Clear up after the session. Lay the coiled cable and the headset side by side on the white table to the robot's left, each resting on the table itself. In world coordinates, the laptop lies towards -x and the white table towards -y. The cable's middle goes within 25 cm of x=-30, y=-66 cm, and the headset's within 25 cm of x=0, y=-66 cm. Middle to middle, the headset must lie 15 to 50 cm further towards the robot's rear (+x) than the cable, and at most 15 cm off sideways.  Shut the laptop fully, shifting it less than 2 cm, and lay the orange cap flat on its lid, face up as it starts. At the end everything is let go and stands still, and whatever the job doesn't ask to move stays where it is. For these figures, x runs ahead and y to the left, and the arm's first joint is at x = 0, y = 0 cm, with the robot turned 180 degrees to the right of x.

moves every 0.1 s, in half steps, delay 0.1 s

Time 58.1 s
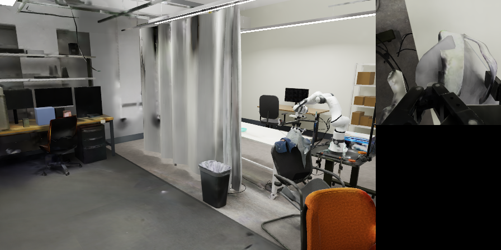C513 R856707999478597490463501593058e898590999

R396570539499510507490
R427564533499508507490
R455546526499506507490
R469532521497504509490
R475512515497504509490
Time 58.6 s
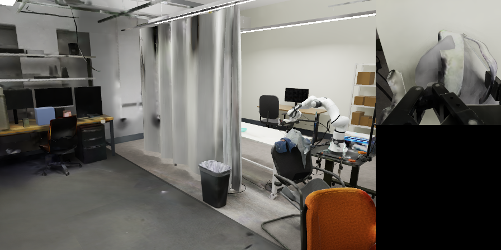C513 R845720999478597491465501594058e891600999

R478510509497504509490
R478510506496504507531
R479510505496504507531
R479510505496504507531
R480510503496504507523
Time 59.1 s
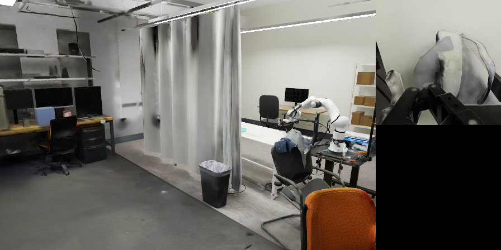C513 R844720999478597491466500594075e891601999

R484508502497502506514
R492504500497502503505
hold
R500496497
R501496496
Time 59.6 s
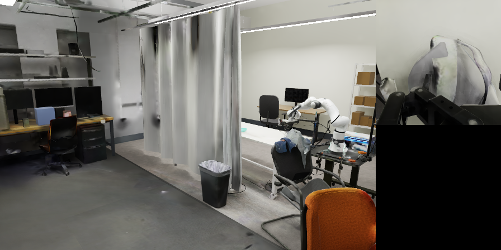C513 R842722999475596491467500594089e890603999

R501496496
R501496493
R501496493
R503496494
R501496496
R501496496
R501496499
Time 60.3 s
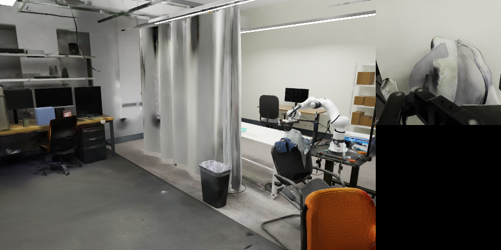C513 R842721999475596490467501594089e891603999

R501496499
R501496499
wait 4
R504502498
R504502498
R504502498
R504502498
R504502498
R503502497
hold
hold
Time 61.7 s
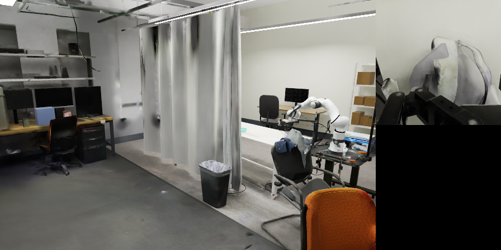C513 R842721999475596490467501594089e891602999

hold
R509466503
R516434507
R534400505
R548380502
R589390482499490501500
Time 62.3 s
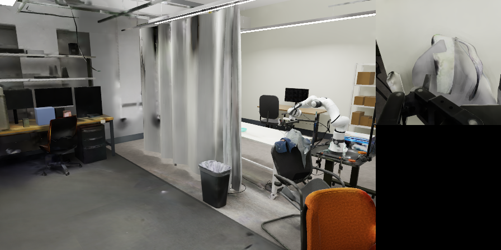C513 R844713999475596491467501594089e893599999

R625408465499484501500
R654430448499476501500
R670442438499474501500
R669450427500472503500
R665452420500470503500
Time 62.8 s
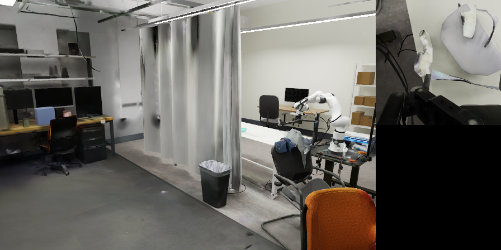C513 R870696999476596487459502591089e904586999

R658460404500470503500
R652466396500470503500
R644476384504468504500
R639484375507466504500
R631492365510466504500
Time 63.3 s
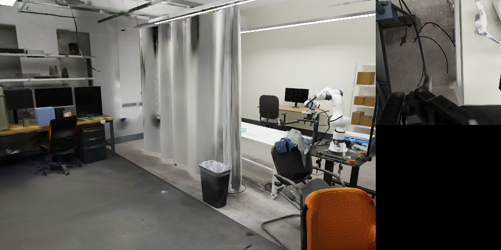C513 R902690999477596482444502583089e917575991

R624498361514466505500
R617504360516468507500
R614510357517468505500
R611512357517468505500
R610512359518468504500
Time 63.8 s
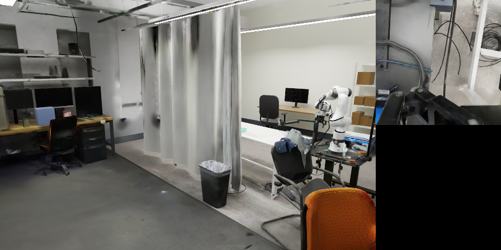C513 R927692999478595480430499571089e927567972

R607512362520468505500
R607510365520470505500
R609512366520470505500
R609512369520470505500
R606526375520470505500
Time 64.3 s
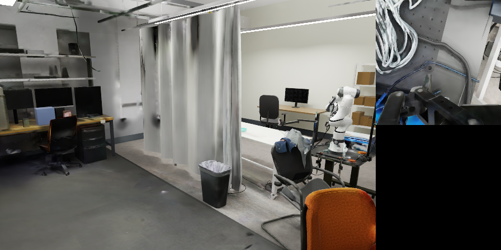C513 R952697999478596480417493556089e935566949

R602540379521472504500
R594570388518480501500
R584592395514488500500e501500501
R571610408510492498500e510494554
R567620418507494496500
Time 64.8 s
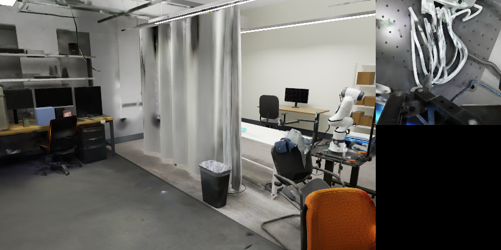C513 R967709999476596485413486547089e937567940

R551616444503494494500
R539610462500494492500
R531576485498494493500
R534546496497494492500
R537522505498494490500
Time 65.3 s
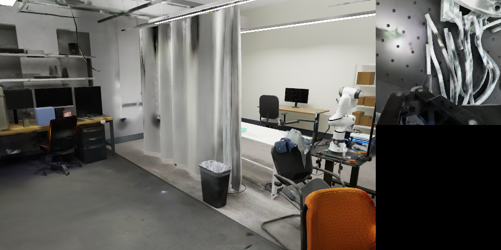C513 R968726997475596486413484546089e940566953

R538506512503496491500
R537500516504498493500
R536498518506498494500
R529498513
R517500508
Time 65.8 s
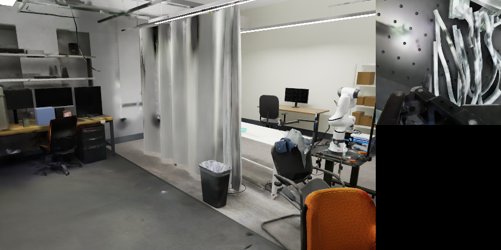C513 R972727997478597486412486545089e940567960

R509502503
hold
hold
hold
hold
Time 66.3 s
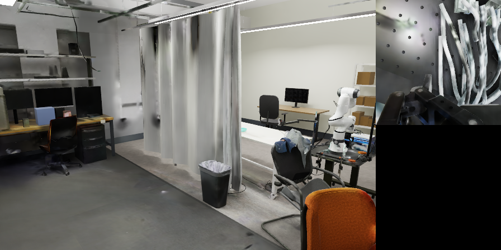C513 R973728998479597486411487544089e940567961

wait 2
R496504499
R493508496
R490510493
R488514489
R487516488
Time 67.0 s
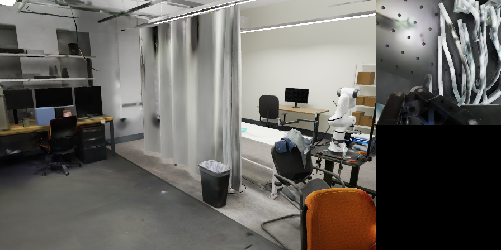C513 R973728998479597486411487544089e940567962

R487516488
R487518488
R488520489
R490520490
R491522489
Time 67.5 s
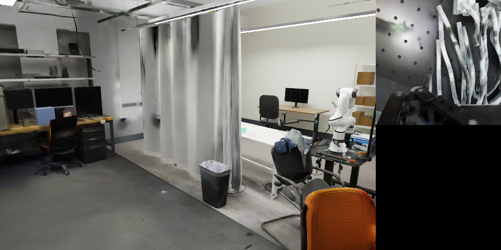C513 R971731997478597487412486545089e940567966

R491522489
R491522492
R491522492
R491522492
R494520492
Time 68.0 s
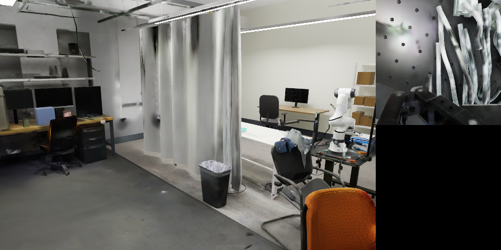C513 R970734996478597488412486545089e939569974

R496522493
R498522493
R500520494
R501518493
R500516494
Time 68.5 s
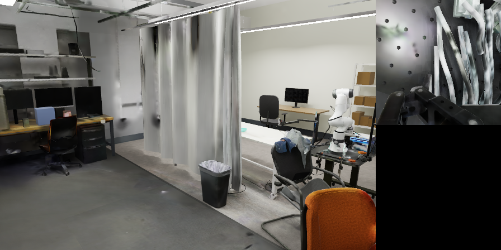C513 R969737995479597487411487544089e938571981

R500516494
R500516497
R501512496
R503510497
R503506497
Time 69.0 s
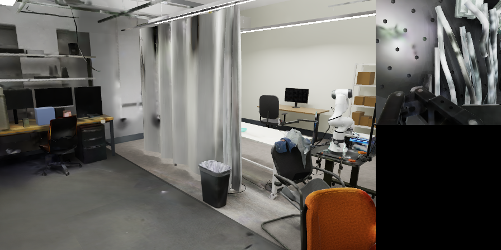C513 R969739995479597486411487544089e938572985

R501504499
hold
hold
R500502500500498500460
R500502500500498500460
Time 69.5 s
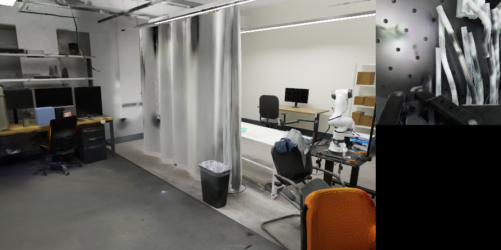C513 R969740994479597486411487544088e938573985

R499502499500498500460
R487500496496494504460e497500500
R484502496496494504460
R487500496496496504460
R487500496496496504490
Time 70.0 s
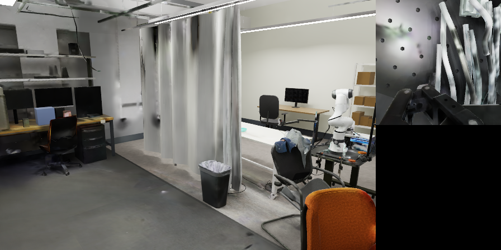C513 R970739994480597488411488545077e938572984

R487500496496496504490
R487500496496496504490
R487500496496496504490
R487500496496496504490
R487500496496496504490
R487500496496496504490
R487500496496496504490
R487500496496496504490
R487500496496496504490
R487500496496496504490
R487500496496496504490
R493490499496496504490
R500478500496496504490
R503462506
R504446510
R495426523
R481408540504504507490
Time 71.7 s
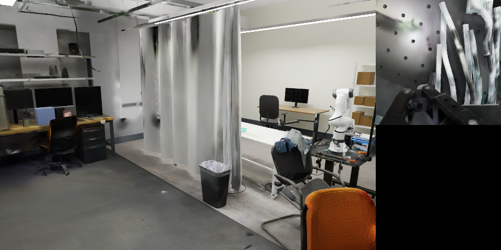C513 R974735995483597483410491542077e938570977

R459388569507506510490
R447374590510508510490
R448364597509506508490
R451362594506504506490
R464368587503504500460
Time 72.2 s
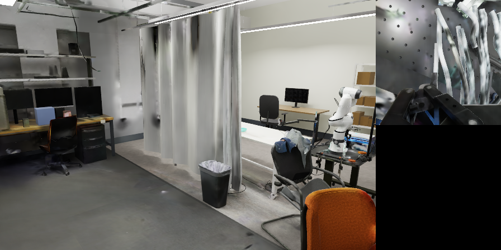C513 R969715999479597486410487543066e940567949

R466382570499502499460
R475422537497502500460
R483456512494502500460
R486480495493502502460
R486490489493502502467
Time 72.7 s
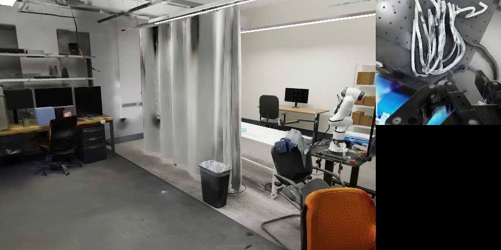C513 R966701999480597488410486542024e938567939

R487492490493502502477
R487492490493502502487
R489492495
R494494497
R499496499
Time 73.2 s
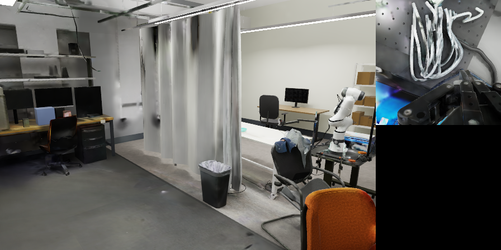C513 R964700999478597486411487544001e938567938

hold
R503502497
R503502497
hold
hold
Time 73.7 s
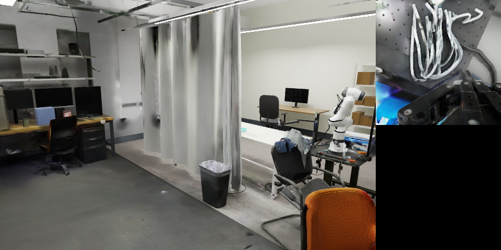C513 R964700999479597485411487544001e939568937

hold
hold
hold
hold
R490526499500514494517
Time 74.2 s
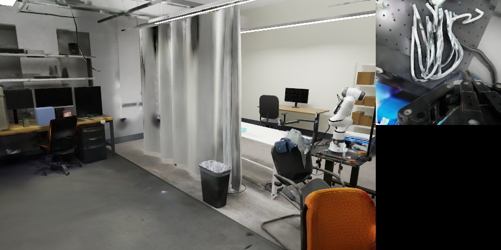C513 R964700999479597485411487544001e939568938

R479552499497528489517
R469576498495538482533
R465594497494544478523
R469600495492540479529
R474600492493534482524
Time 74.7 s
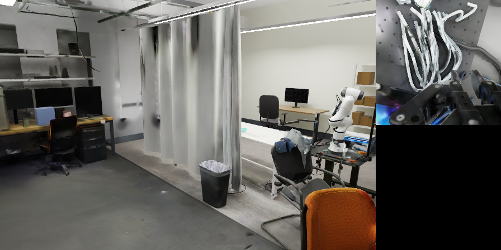C513 R959710999484598487422495562033e938567944

R483596492494522486514
R488592492496514493505
R497568494497508494500
R504546496498504496500
R508528497
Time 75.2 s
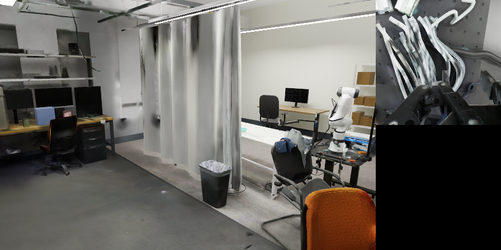C513 R956723999487598486428501569047e937566958

R507516501
R506510503
R506508503
R506508500
R504508498
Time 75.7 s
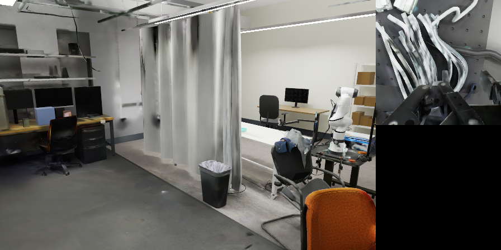C513 R956724999487598487428500570047e936566962

R503506497
hold
hold
hold
hold
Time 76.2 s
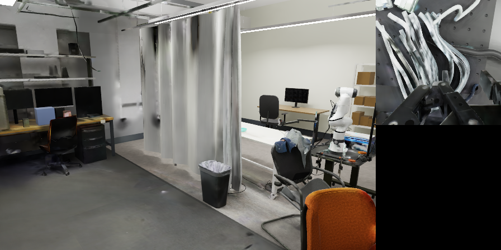C513 R957725999488598486428501570047e936566964

hold
hold
hold
hold
R497504500500494500500
R496510499500486500500
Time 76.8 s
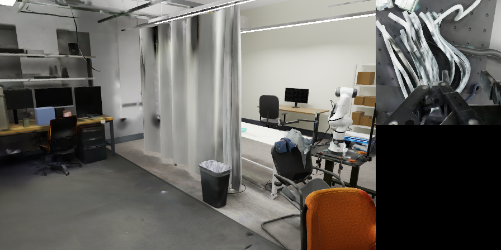C513 R957725999488598486428501569047e936566964

R494512497500484500500
R494518494500484500500
R494522494497484500500
R494522494497484500500
R494524497499488499500
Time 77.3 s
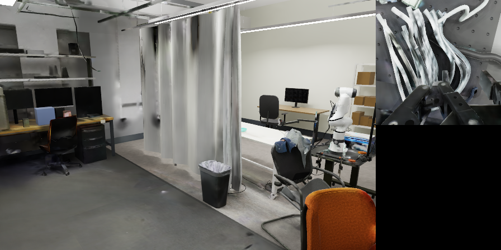C513 R956727999488598486422500563047e935567966

R496524499497494497500
R497522497
R497524497
R499524499
R499522499
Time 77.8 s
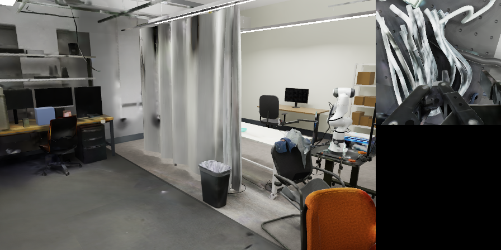C513 R955730999489598486420500560047e934568972

R501522499
R501522499
R500522500
R501522501
R501524501
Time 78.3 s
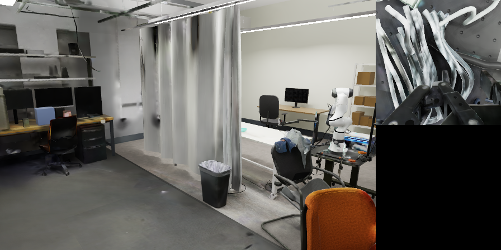C513 R955733999488598485420500560047e932569977

R504520501
R507520501
R509518503
R509514503
R510510504
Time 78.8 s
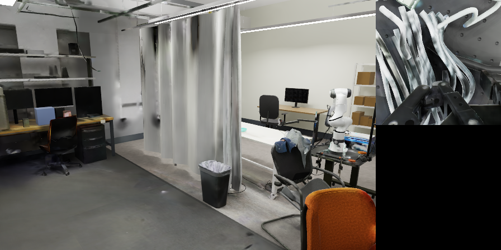C513 R954736999489598485420500560047e931570982

R509508505
R509504505
R509504505
R507504504
R507504504
